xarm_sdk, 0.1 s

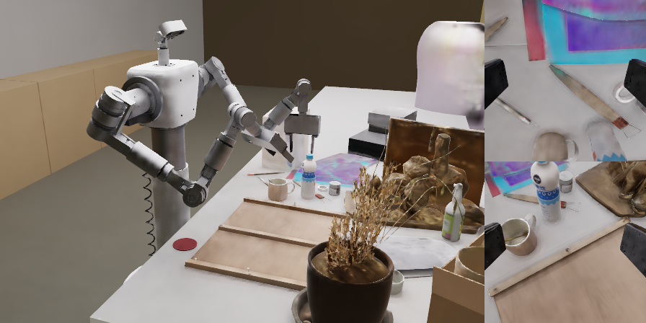R 494 13 257, 38 62 -69, 85 -53 0, 94. L 486 419 148, 2 -1 -100, 100 -3 2, 94. Camera 937 -1682 868, -32 88 -34, 94 34 0
right.set_servo_cartesian([494.3, 12.7, 256.9, 179.9, -46.5, 58.3])
right.set_gripper_position(848)
left.set_servo_cartesian([485.8, 418.9, 147.5, 178.9, 0.3, 88.0])
left.set_gripper_position(849)

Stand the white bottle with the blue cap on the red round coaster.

right.set_servo_cartesian([504.7, 71.4, 256.6, 180.2, -51.0, 61.1])
left.set_servo_cartesian([485.9, 418.9, 147.7, 179.0, 0.3, 88.0])
